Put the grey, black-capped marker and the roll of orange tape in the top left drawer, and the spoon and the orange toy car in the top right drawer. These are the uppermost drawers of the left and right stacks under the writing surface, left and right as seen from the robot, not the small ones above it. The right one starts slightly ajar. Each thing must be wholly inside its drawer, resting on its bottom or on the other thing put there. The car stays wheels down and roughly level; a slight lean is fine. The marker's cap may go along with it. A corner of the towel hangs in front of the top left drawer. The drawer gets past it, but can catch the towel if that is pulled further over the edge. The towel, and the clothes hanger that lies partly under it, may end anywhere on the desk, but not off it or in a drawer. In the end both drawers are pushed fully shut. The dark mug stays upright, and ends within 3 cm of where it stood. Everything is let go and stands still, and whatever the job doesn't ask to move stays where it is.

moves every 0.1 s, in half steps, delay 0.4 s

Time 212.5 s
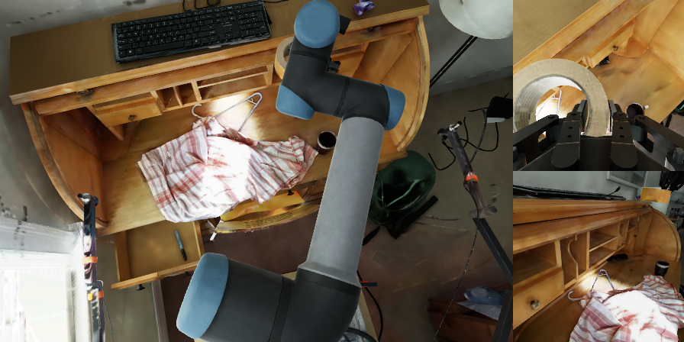C571 R542662380517588543590504456024

R467512460501494499490
R467512460
R467514460
R467514460500494500490
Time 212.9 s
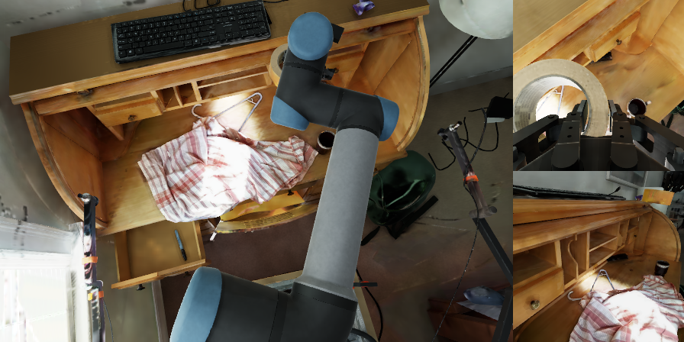C571 R538664376516588544591505458024

R468514461
R468514461
R467514463501494501490
R467514463
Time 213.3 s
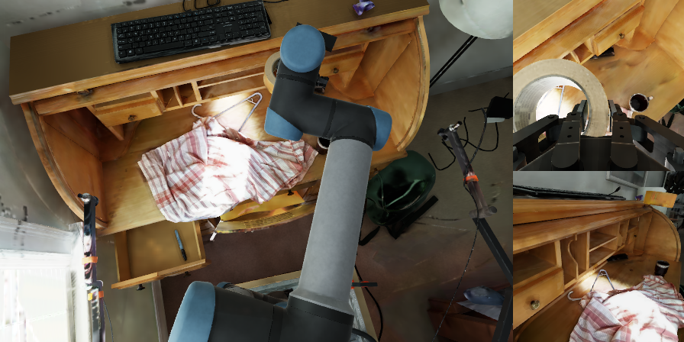C571 R534666372515588545592505460024

R467516463
R467516463501494499490
R467516463
R467518463
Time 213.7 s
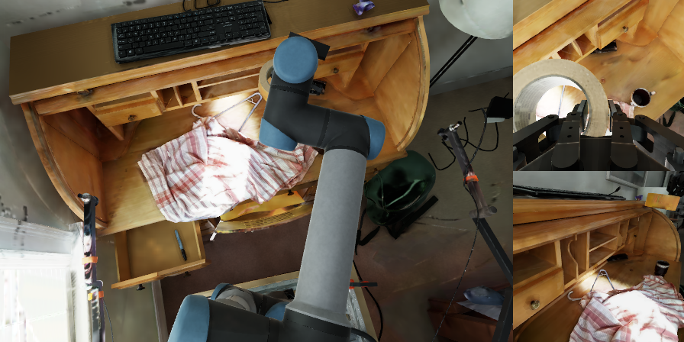C571 R531668368514588545592505462024

R467518463500496500490
R468518464
R468518464500496500490
R467520466
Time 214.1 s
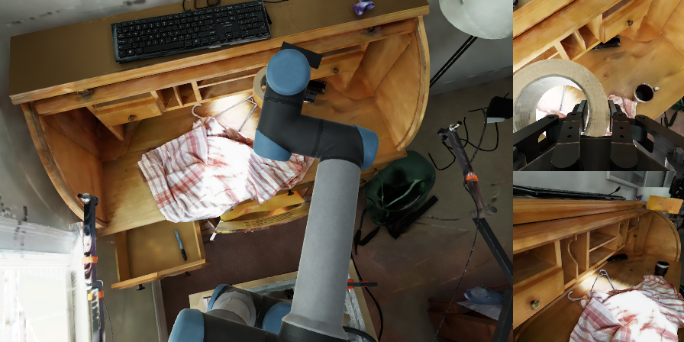C571 R527670363513588545593505464024

R467520466500494500490
R467522466
R467522466
R468522467
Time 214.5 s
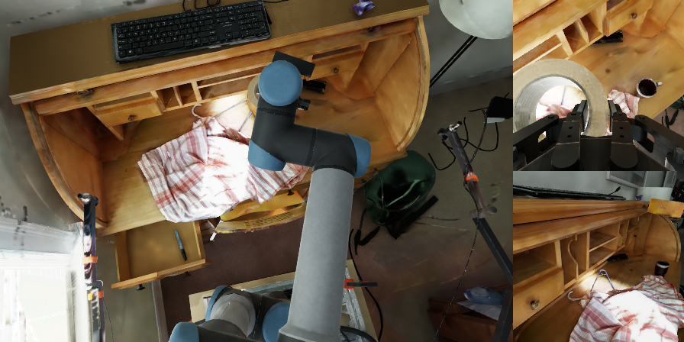C571 R524672360513588545593505465024

R468522467500496500490
R468522467
R468522467500496500490
R475516472
